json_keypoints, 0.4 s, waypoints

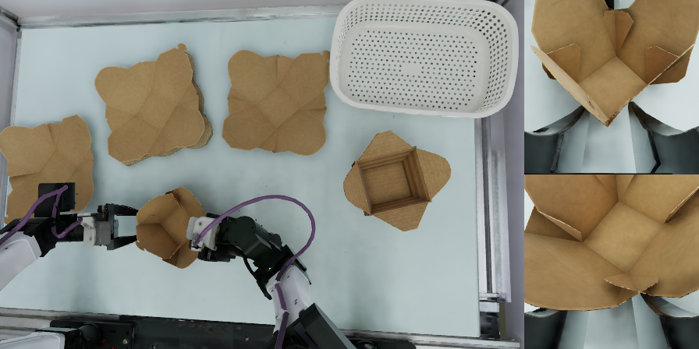R 240 42 26, 10 92 -38, 99 -14 -9, 41. L 262 164 57, 6 -96 -29, -100 -6 0, 41. Camera 295 -193 872, 10 13 -99, 2 -99 -13
{"right": {"points": [228.4, -68.4, 71.3, 209.9, 46.3, 28.5, 270.3, 37.6, 22.8]}, "left": {"points": [255.2, 278.8, 91.0, 231.4, 162.3, 56.7, 292.4, 165.9, 56.6]}}

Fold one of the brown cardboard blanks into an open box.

{"right": {"points": [237.3, -59.3, 84.7, 224.3, 58.7, 50.1, 283.3, 49.9, 49.2]}, "left": {"points": [246.5, 280.6, 88.9, 223.9, 163.9, 54.9, 283.9, 167.9, 54.4]}}
